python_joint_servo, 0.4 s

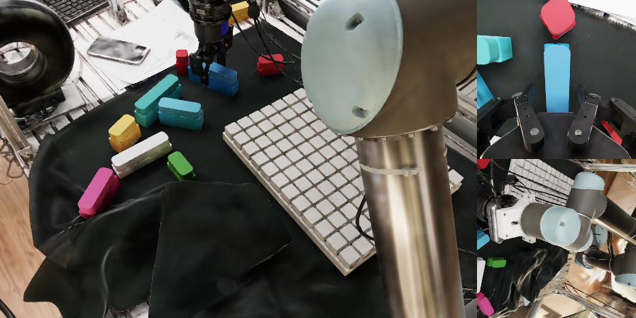R joints -13 -52 64 -102 -90 -31, 747 -68 40, 0 0 -100, 32 -95 0, 66. Camera 133 387 716, 45 -40 -80, -65 -76 2
arm.servo_j([-0.226, -0.902, 1.117, -1.778, -1.570, -0.533])
arm.gripper.move(0.066)

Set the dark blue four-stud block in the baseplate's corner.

arm.servo_j([-0.227, -0.898, 1.116, -1.779, -1.570, -0.533])
